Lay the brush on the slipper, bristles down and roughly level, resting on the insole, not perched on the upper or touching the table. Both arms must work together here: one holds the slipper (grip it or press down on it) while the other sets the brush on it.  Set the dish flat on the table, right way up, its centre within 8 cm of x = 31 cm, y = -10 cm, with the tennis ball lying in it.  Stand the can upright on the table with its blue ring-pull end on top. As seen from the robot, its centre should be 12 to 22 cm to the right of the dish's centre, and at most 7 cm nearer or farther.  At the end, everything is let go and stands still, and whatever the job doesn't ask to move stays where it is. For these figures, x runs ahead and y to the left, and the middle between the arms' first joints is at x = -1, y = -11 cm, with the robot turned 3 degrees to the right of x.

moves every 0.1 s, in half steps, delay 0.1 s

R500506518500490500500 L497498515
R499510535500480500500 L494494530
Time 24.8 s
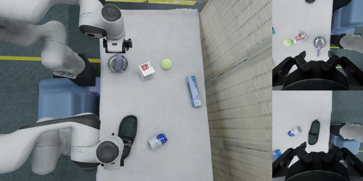C579 R474740233498600501400498501085e358653230 L475739355499600501400499501085e358653356

R497526584502450500495 L485486573
R496542628502426500495 L475478614
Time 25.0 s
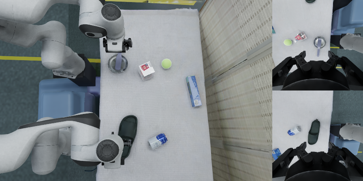C579 R474740235498600501400498495084e358653230 L475739356499600501400499500085e357653356

R494558667502406500493 L462470651
R492568686502396500500 L456464669
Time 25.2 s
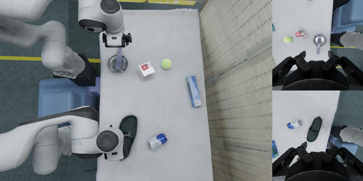C579 R474742243499600500403499477080e359653228 L474738364500600501400500499085e356654356

R493572691504390501492 L453462673
R493572691504388501495 L453462673
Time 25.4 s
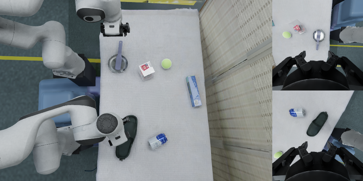C579 R474746257500600500412500452075e363651225 L471735377500600500400500499085e354655356

R497572689503388504493 L454464671
R499570690503388504500 L456464669501504504500
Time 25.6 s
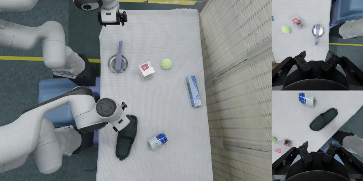C579 R473751271501600500430500429071e369649224 L468732390501600500400501499085e353655355

R502568694501388506494 L462470651501504506500
R504570695501388506500 L467476636502504508500
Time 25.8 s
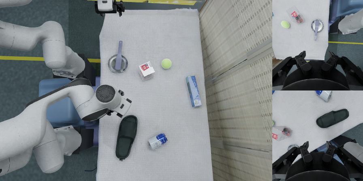C579 R472755285501600500453501412068e377647226 L465729402502600500400502499085e353655355

R505572697501388506493 L478484601502504508500
R507574699501388506500 L485492575502504510500
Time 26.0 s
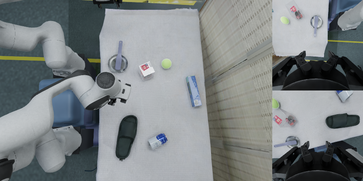C579 R471759299501600500479501402063e386646231 L463727412503600500400503499085e355655356

R509574698499386504500 L491498545502504510500
R511574698498386502500 L491500526502504510500
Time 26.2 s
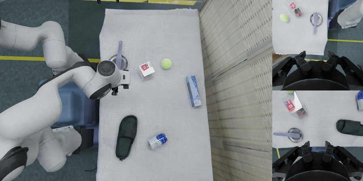C579 R470763313501600501508501400060e395646237 L462726417503600500400503499085e356654356

R513576698498386500500 L493502516502504508500
R511576698498386500500 L490502512502504508500
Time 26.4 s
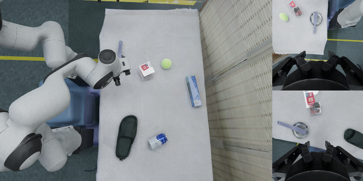C579 R470767327500600501536501407060e403647245 L462726418502600501400502499085e357653357

R512578700498386500500 L490502510501504506500
R512578702498386500500 L490502510501504506500
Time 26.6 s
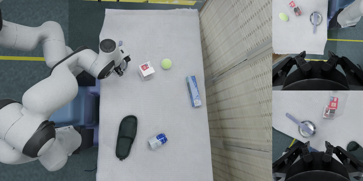C579 R469771340501600501561501421060e411651253 L462726418502600501400502499085e358653357

R514578701498388500500 L492502510501502506500
R513578698496388501500 L495502507
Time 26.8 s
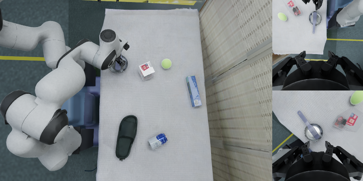C579 R469775354501600502581500441060e418656261 L462726419500600501400500500085e358653357

R512590663495408503500 L497502505
R513600630495428503500
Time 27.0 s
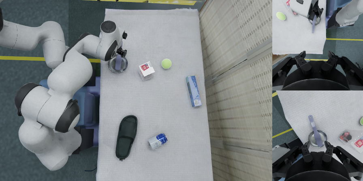C579 R469780368501600502594500465060e425663269 L461726419499600501400499500085e359653357

R513594583495456503500
R514584546494474501500
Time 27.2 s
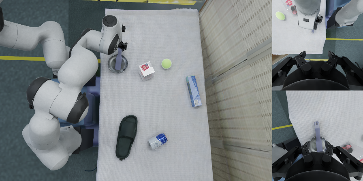C579 R469786377500600502598500482060e430670276 L461726419498600501400498500085e359652357

R513554522494486501500
R511528512496492499500
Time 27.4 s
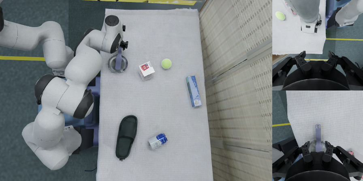C579 R469792380499600502599501487060e432675280 L461726419498600501400498500085e359652357

R508510509498494498500
R506504507497494496500
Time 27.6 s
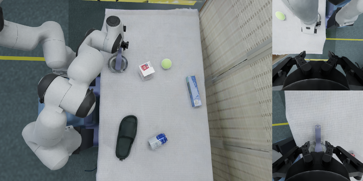C579 R470794381499600501599501488060e433676281 L461726419498600501400498500085e359652357

R505504503496494499500
R502508502496494499500
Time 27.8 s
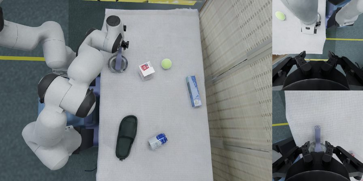C579 R470793381499600502599501488060e434676281 L461726419498600501400498500085e359652357

R500508502
R500508502
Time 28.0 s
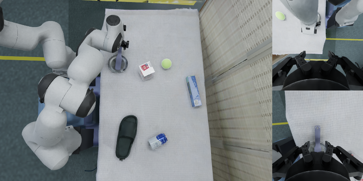C579 R470793381500600501599500490060e434677281 L461726419498600501400498500085e359652357

R500506502
hold
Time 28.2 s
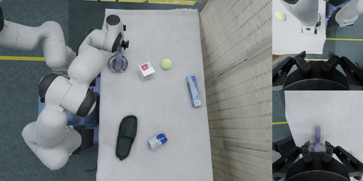C579 R470794381500600500600500491060e434677281 L461726419498600501400498500085e359652357

hold
hold
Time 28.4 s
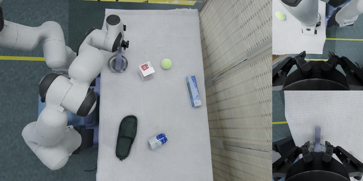C579 R470795381500600500600500491060e434678282 L461726419498600501400498500085e359652357

hold
hold
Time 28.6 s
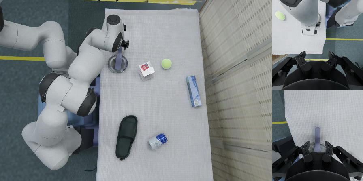C579 R470795382500600500600500491060e434678282 L461726419499600501400499500085e359652357

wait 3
R499512496
R501524496
R501546494
R501564496500502500500
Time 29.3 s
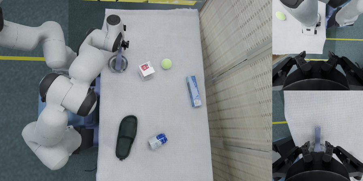C579 R470796381499600499600501491060e434678282 L461726419499600501400499500085e359652357

R502564500
R503556505
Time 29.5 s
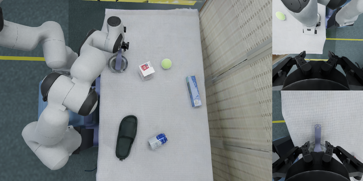C579 R470800380499600498600501491060e435680283 L461726419499600501400499500085e359652357

R504536509505504497500
R504518511505504497500
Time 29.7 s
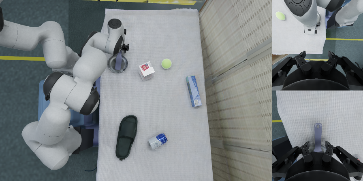C579 R470804379498600497600502492060e436682284 L461726419499600501400499500085e359652357

R507506513505504497460
R507502513505504495460
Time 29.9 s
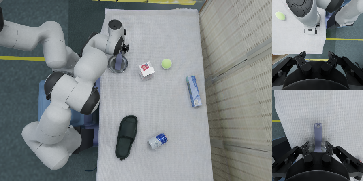C579 R470805379498600497600502492058e436682284 L461726419499600501400499500085e359652357

R506502511505504495460
R504504509505504497460
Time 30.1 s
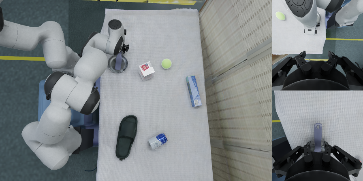C579 R470805380499600498600501492042e436683284 L461726419499600501400499500085e359652357

R504504507504504497463
R501504504502504500473
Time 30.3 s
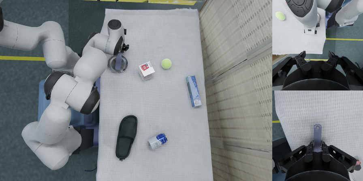C579 R470805381499600499600501491026e436683284 L461726419499600501400499500085e359652357

R500488502502504500476
R500472500502502500476
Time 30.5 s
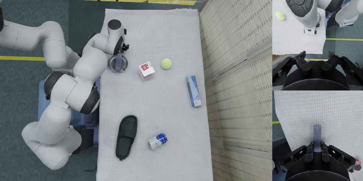C579 R471805381500600499600500490024e436683284 L461726419499600501400499500085e359652357

R499446478500512500476
R500420453500522500490
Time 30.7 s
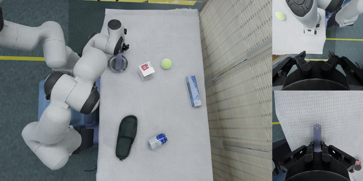C579 R471804381500600500599500489024e436682284 L461726419499600501400499500085e359652357

R500406402500544500490
R495400352498562502490
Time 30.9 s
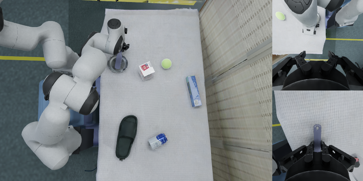C579 R472801381501600501599499484024e435680283 L461726419499600501400499500085e359652357

R491404312499576504490 L505506483498500500500
R487410292499584504490 L507510466
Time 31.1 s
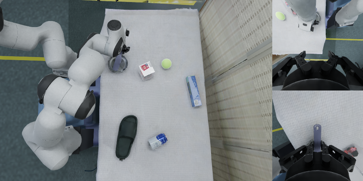C579 R473795373501600501595499468024e433673278 L461726419499600501400499500085e359653357

R482422281498588502490 L514524419492502500487
R478432278498592502490 L521536377488502501487
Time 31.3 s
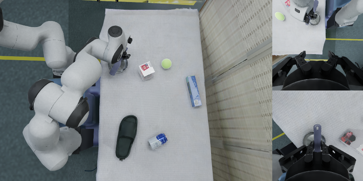C579 R475789361501600500586499449024e429665270 L461727418498600501400498501083e359653357

R474444279500592502490 L527546337484502499479
R472454281500594502490 L529552316482502500488
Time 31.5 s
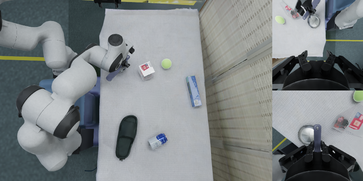C579 R476785346501600499572499431024e424658262 L462730409497600499400497502072e357653357

R473462283502594502490 L529554310482502500479
R473468285502596500490 L529556310481502498488
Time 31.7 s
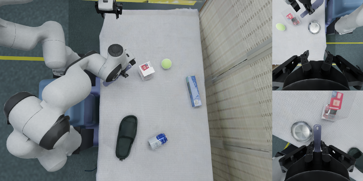C579 R476783332500600499554499416024e417653255 L464734396496600494400496504061e356654357

R473472287502596500490 L530556314483502495478
R474474289502596500490 L532556313481502496486
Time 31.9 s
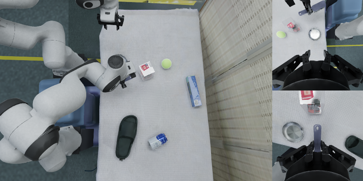C579 R476781317500600499532499405024e411649249 L466738382495599491400495505051e355655358

R473476293502596500490 L532556313481500496478
R474476297502594500490 L532556313481500498485
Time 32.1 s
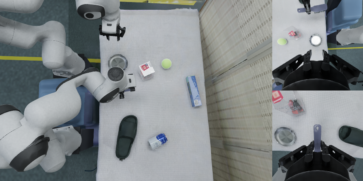C579 R477780303500600498509498400024e405647243 L468742368495599487400496507038e355655359

R474476301504594497490 L533558315482500500483
R473476303504594497490 L535560315482500500490
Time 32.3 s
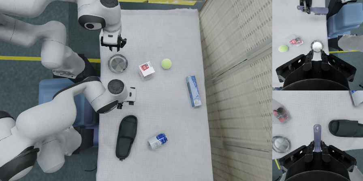C579 R477779288499600498485498401024e399646237 L469746354496598482400497508026e356654361

R473478305504596497490 L536560314482500502485
R471478306504596499490 L538562314482500502492
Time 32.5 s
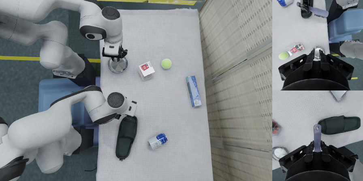C579 R478778274500600498462498408024e392645233 L471750341496598478400498509016e359653362

R472482308502596500490 L540562314480500504489
R470486308500594502490 L540564314480500504494
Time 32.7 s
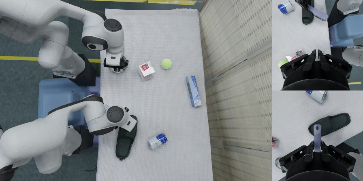C579 R478777260501600499440500420024e387646230 L473754327496597474401499511008e365650363

R470496310500594502490 L542564313482500504494
R470506310498592502490 L548562310482502504500
